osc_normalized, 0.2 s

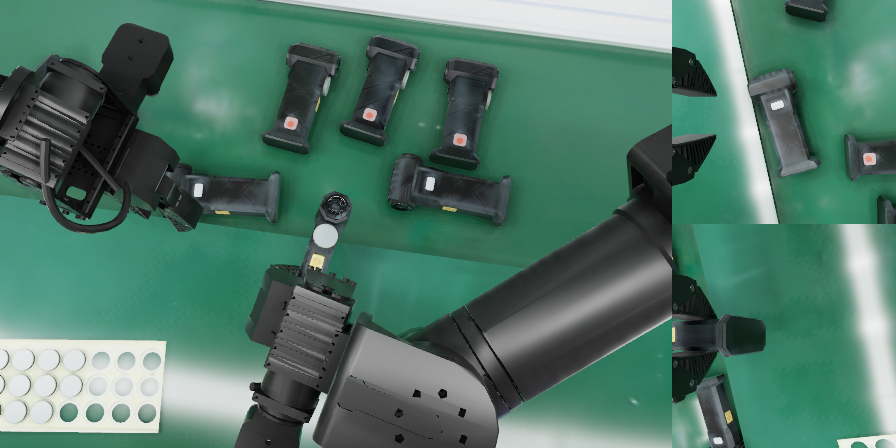R 280 55 119, 36 5 -93, 19 97 12, 28. L 336 223 130, 0 0 -100, -22 -97 0, 36. Camera 157 6 810, 27 4 -96, 14 -99 0

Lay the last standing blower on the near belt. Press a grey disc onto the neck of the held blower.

[0.161, -0.267, 0.045, 0.181, -0.021, 0.011, 1.00, 0.020, 0.088, 0.009, 0.000, 0.000, 0.001, 0.32]
